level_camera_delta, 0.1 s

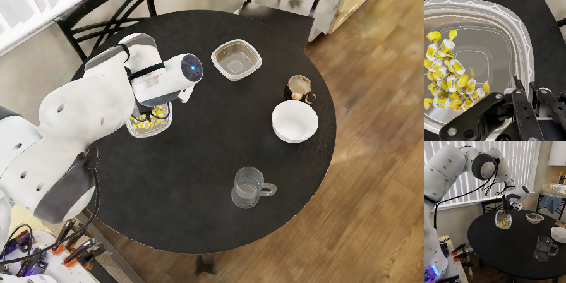R -233 906 663, -53 76 38, -27 -57 77, 9. Camera 1076, 0 89 45, 100 0 0

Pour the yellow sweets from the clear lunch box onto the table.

R500491533514505515501
